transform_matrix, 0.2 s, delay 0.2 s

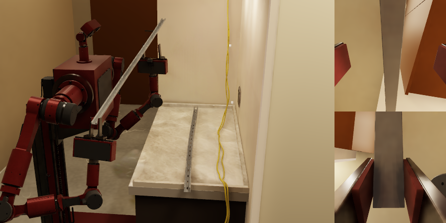R 147 -361 284, 5 27 96, -99 17 0, 23. L 265 327 445, -2 -9 100, 99 -17 1, 78. Camera 559 -1715 829, -10 93 -34, 99 10 0
right matrix: 0.161 -0.986 0.047 0.147 0.947 0.167 0.274 -0.361 -0.278 0.000 0.961 0.284; gripper: 0.023
left matrix: -0.165 0.986 -0.021 0.265 -0.982 -0.167 -0.089 0.327 -0.091 0.006 0.996 0.445; gripper: 0.078

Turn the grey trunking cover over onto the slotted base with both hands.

right gripper: 0.000
left matrix: -0.174 0.985 -0.016 0.266 -0.983 -0.175 -0.060 0.333 -0.062 0.005 0.998 0.471; gripper: 0.045
